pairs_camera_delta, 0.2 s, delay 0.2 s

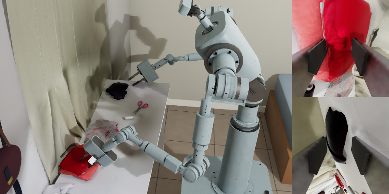R -95 -106 2378, -84 53 12, 53 76 37, 45. L -298 327 1727, -60 48 63, -70 -70 -14, 45. Base. Head 0 66. Camera 1298, 0 -83 -56

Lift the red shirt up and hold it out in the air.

R: position x=+0 y=+0 z=+0 rotation rx=-0.1 ry=+0.0 rz=+0.0 grip=-1 | L: position x=+0 y=+1 z=+0 grip=-45 | base forward=+0 left=+0 turn_left=+0.0
